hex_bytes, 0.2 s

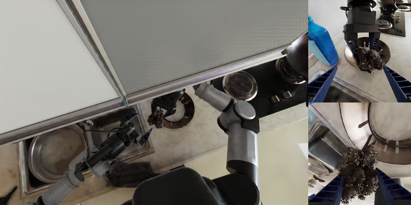R 23 844 196, -34 89 -29, 92 25 -30, 65. L -51 779 143, 68 35 65, 69 0 -72, 103. Camera 967, 0 95 30, 100 0 0

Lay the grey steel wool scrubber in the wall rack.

7E67DE7B47C78658BE9C07F37FD80B8037CA810001
